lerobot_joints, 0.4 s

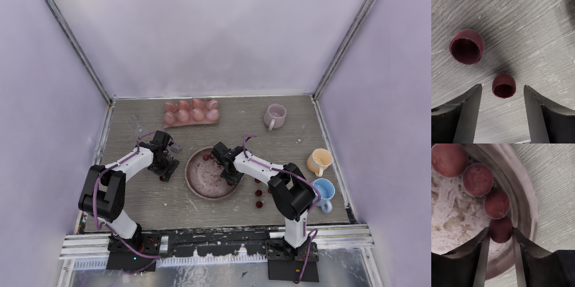R joints 42 112 76 -50 15 74, 273 -68 35, 22 -14 -96, -53 -85 0, 30. L joints -15 97 57 -39 3 16, 281 238 37, 17 -8 -98, -49 -87 -1, 55. Camera -105 -13 1002, 50 2 -86, 5 -100 0
{"right_j1.pos": 42.4, "right_j2.pos": 111.8, "right_j3.pos": 76.2, "right_j4.pos": -50.1, "right_j5.pos": 15.4, "right_j6.pos": 73.8, "right_grip.pos": 33, "left_j1.pos": -14.5, "left_j2.pos": 96.6, "left_j3.pos": 56.7, "left_j4.pos": -39.4, "left_j5.pos": 2.6, "left_j6.pos": 15.6, "left_grip.pos": 62}

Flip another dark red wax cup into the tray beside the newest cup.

{"right_j1.pos": 42.5, "right_j2.pos": 111.7, "right_j3.pos": 74.5, "right_j4.pos": -48.4, "right_j5.pos": 15.3, "right_j6.pos": 73.8, "right_grip.pos": 26, "left_j1.pos": -14.8, "left_j2.pos": 97.3, "left_j3.pos": 55.3, "left_j4.pos": -37.7, "left_j5.pos": 2.7, "left_j6.pos": 15.6, "left_grip.pos": 62}
